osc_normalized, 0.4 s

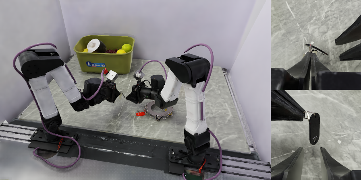R 283 21 63, 30 93 -21, 95 -31 -3, 23. L 280 78 81, 87 -45 -20, -46 -89 0, 2. Camera -452 -143 705, 77 14 -62, 17 -98 0

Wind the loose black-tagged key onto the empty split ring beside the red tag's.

[-0.003, 0.001, -0.002, -0.003, 0.000, 0.006, 0.47, 0.000, 0.000, 0.000, 0.000, 0.000, 0.000, 1.00]
